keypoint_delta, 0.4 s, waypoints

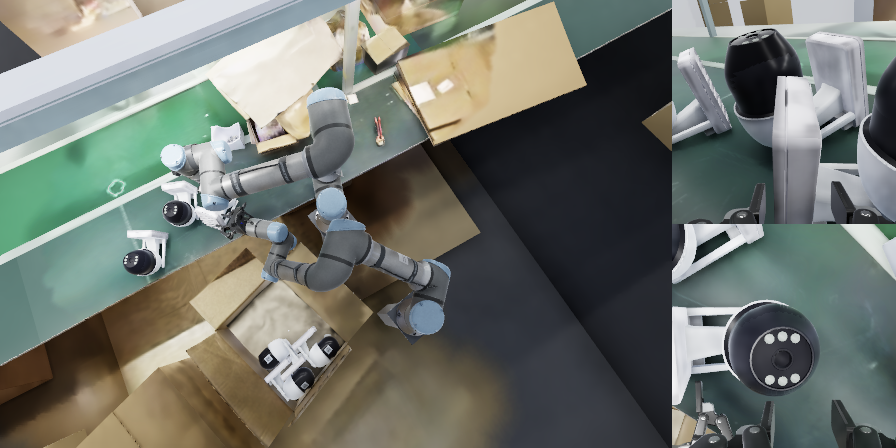R -475 1186 502, 6 99 16, 35 -17 92, 43. L -494 1326 377, -89 37 26, 33 13 93, 49. Camera 1419, 0 96 26, 100 0 0

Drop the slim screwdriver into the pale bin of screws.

R500500500502499504499501496 L518467499499499496502500505
